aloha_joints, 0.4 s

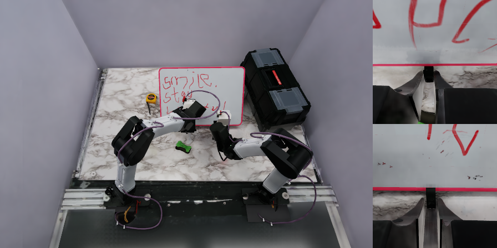R joints 43 95 31 28 38 23, 326 -120 34, 88 0 -47, 0 -100 0, 13. L joints -45 112 74 -26 -21 -38, 335 31 32, 54 -4 -84, -5 -100 2, 14. Camera -163 42 954, 49 0 -87, -1 -100 0
[-0.783, 1.951, 1.300, -0.453, -0.358, -0.666, 0.15, 0.757, 1.656, 0.549, 0.496, 0.660, 0.400, 0.14]

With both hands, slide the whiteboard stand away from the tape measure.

[-0.811, 1.992, 1.348, -0.508, -0.418, -0.746, 0.00, 0.712, 1.677, 0.498, 0.641, 0.593, 0.306, 0.00]
